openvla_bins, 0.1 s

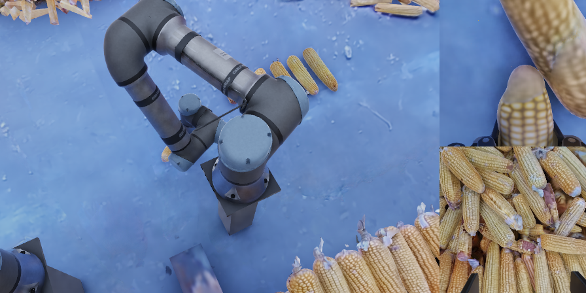R -385 463 403, 20 77 61, -90 39 -21, 87. L -97 -2 1552, 1 44 90, -40 -82 41, 47. Camera 1410, 0 -44 -90

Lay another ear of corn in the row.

128 128 128 128 128 128 255 128 120 117 128 129 131 18
